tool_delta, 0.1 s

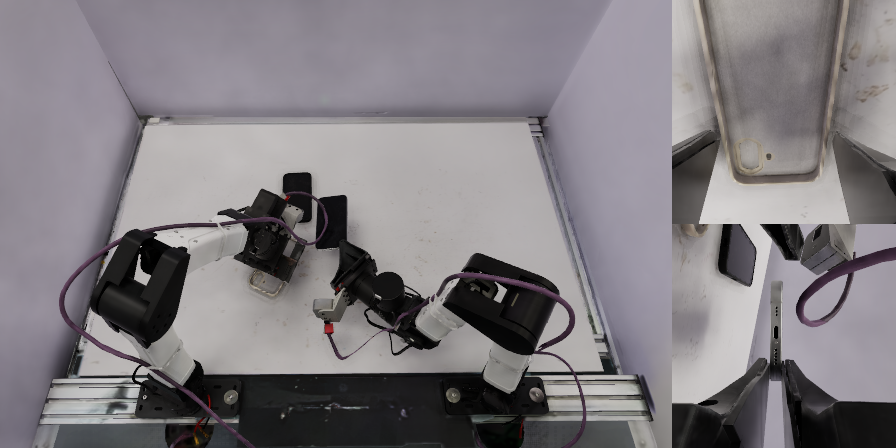R 7 853 451, -69 20 70, -19 -98 8, 8. L -158 944 447, 14 95 27, 90 -1 -43, 84. Camera 966, -1 86 52, 100 1 0

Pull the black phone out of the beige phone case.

R500500500500500500492 L500500500500500500502
